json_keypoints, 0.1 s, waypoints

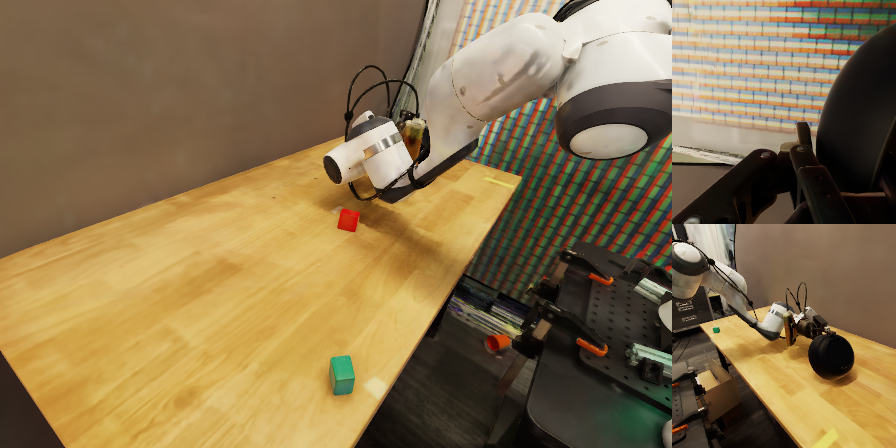R 669 -179 143, -7 -99 14, -2 -14 -99, 23. Camera 262 699 394, 50 -68 -53, -76 -65 11
{"arm": {"points": [677.8, -60.9, 125.9, 669.5, -176.5, 164.0, 668.5, -182.4, 121.1]}}

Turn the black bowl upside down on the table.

{"arm": {"points": [681.3, -24.6, 124.2, 670.3, -146.1, 155.6, 670.4, -141.8, 79.4]}}
